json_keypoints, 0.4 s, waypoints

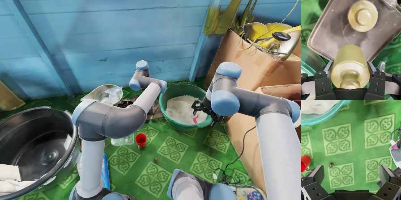R 326 -216 440, -4 3 -100, -68 -73 1, 85. L 732 47 226, 12 -14 -98, 74 67 0, 49. Camera -43 71 1008, 66 -4 -75, -4 -100 1
{"right": {"points": [330.9, -219.5, 559.7, 362.0, -177.7, 439.6, 290.5, -254.6, 440.2]}, "left": {"points": [717.9, 63.0, 343.9, 757.6, 69.5, 225.8, 706.7, 23.6, 226.0]}}

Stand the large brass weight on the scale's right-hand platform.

{"right": {"points": [330.9, -219.5, 559.7, 362.0, -177.7, 439.5, 290.5, -254.5, 440.1]}, "left": {"points": [718.5, 64.5, 335.7, 743.1, 58.4, 217.5, 721.8, 39.2, 217.5]}}
